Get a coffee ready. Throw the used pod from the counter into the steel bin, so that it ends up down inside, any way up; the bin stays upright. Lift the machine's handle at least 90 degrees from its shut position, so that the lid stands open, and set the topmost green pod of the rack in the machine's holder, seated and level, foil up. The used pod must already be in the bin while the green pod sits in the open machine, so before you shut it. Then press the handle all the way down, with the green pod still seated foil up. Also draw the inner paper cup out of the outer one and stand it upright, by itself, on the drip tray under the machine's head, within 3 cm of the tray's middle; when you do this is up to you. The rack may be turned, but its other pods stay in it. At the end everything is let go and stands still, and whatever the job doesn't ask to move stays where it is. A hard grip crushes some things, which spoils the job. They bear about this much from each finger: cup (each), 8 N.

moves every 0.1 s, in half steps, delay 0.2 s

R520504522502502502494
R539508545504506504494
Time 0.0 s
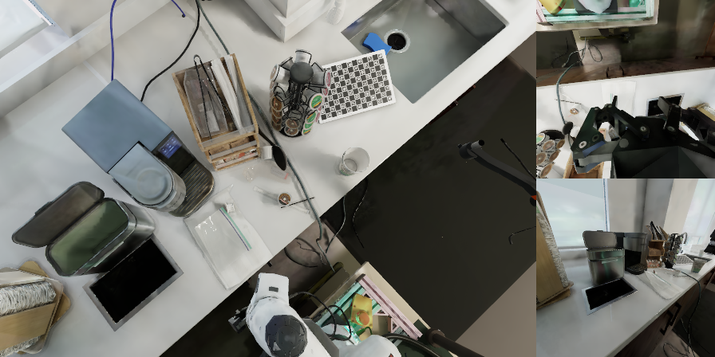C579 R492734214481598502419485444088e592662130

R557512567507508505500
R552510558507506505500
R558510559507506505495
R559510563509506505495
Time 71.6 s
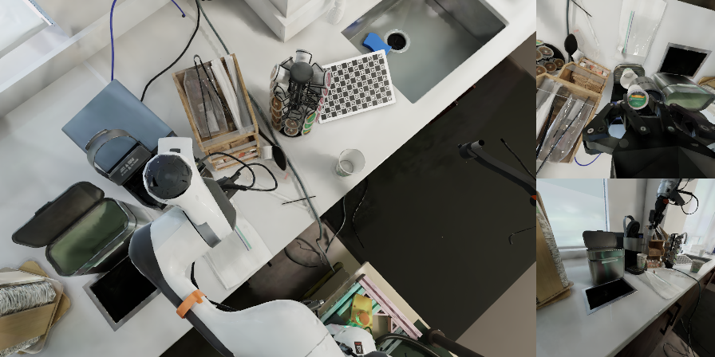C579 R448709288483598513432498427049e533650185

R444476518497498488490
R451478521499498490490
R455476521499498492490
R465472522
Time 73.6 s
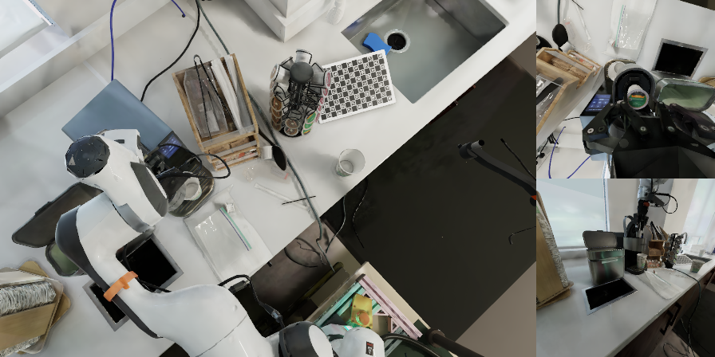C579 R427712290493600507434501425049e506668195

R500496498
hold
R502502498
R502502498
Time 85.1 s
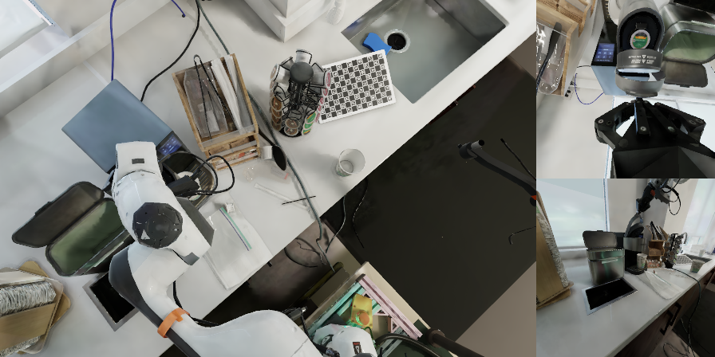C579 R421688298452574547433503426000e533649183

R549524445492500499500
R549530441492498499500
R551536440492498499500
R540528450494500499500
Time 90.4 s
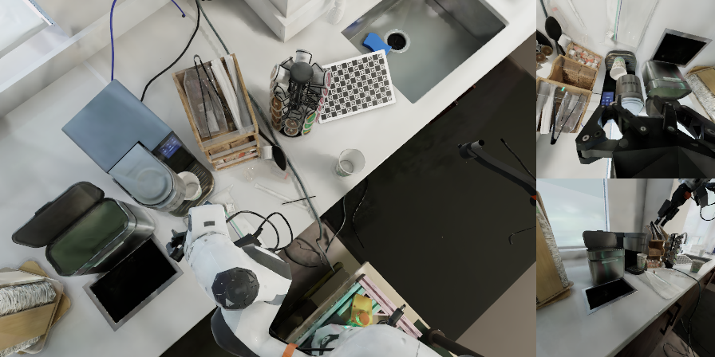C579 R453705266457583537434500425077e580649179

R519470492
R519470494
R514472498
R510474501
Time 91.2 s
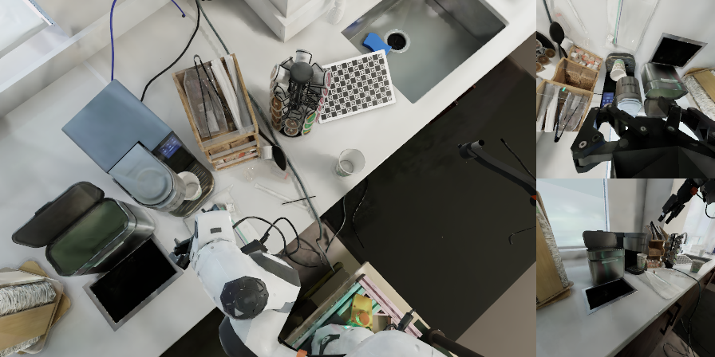C579 R456703263457583537434500425088e585650177

R505480507
R503482506
R501488506
R498494504
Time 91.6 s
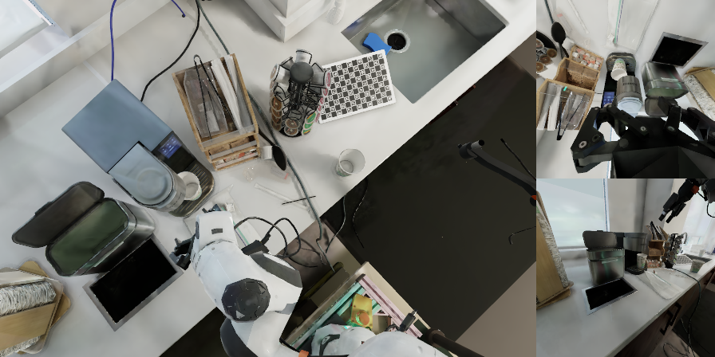C579 R457701263457582538433500425088e586650177

R498500502
R496502502
R496502502
R496502502
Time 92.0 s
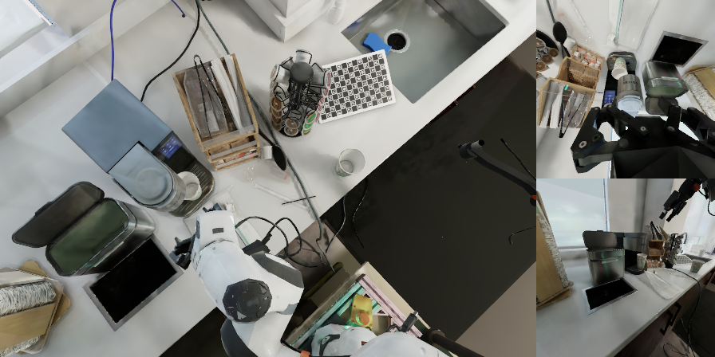C579 R457700264457582538433500426088e586650177

R496502502
R496502502
hold
hold
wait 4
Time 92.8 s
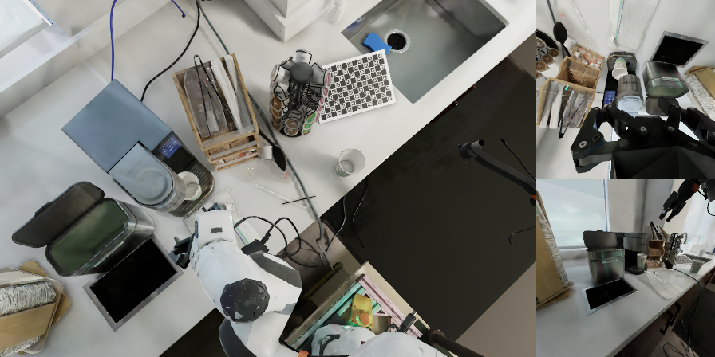C579 R457700264458582538433500426088e585650177

hold
hold
hold
hold
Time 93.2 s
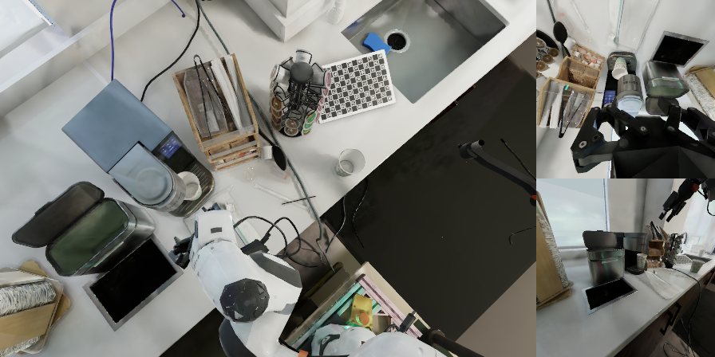C579 R456700264458582538433500426088e585650177

hold
hold
hold
hold
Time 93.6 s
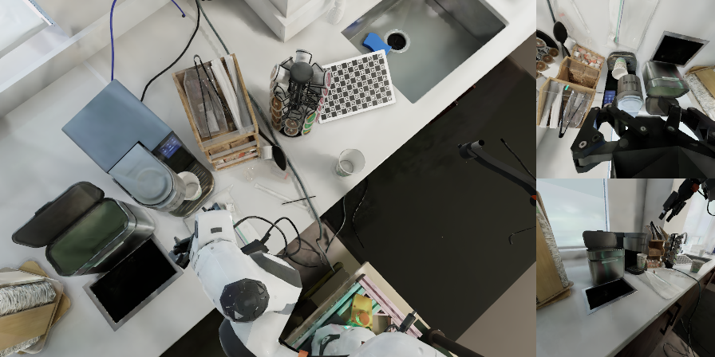C579 R456700264458582538433500426088e585650177

hold
hold
hold
hold
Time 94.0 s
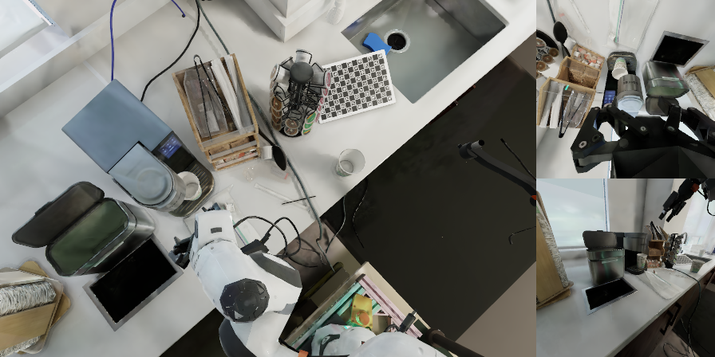C579 R456700264458582538433500426088e585650177

done
